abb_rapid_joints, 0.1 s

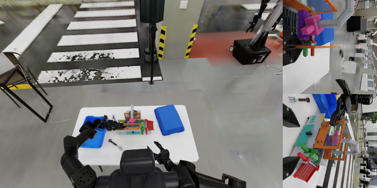R joints 39 -71 23 -144 -31 -6 -29, 297 -109 209, 81 50 -32, 52 -85 1, 59. L joints -68 46 -100 -62 68 -29 -64, 475 105 188, -4 -96 -27, -100 4 1, 4. Camera -77 -35 1304, 64 -1 -77, -5 -100 -2
T_ROB_R: MoveAbsJ [38.5,-70.6,23.0,-144.1,-31.5,-5.5,-29.0], vmax, fine, tool0;
T_ROB_R: g_MoveTo 58.8;
T_ROB_L: MoveAbsJ [-67.7,46.4,-100.0,-62.1,68.2,-29.3,-64.3], vmax, fine, tool0;
T_ROB_L: g_MoveTo 4.1;

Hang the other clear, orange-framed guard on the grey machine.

T_ROB_R: g_MoveTo 59.4;
T_ROB_L: MoveAbsJ [-66.9,45.7,-99.9,-60.7,68.3,-30.2,-64.4], vmax, fine, tool0;
T_ROB_L: g_MoveTo 0.0;
